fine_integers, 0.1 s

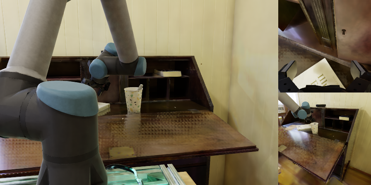R 686 -21 65, 50 39 -77, 45 -88 -15, 85. Camera -480 -62 280, 97 -17 -18, -18 -98 0
68555,-2085,6454,-26529,-5650,-8774,8478

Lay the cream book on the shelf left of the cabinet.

69148,-509,6332,-27224,-5915,-9580,8457
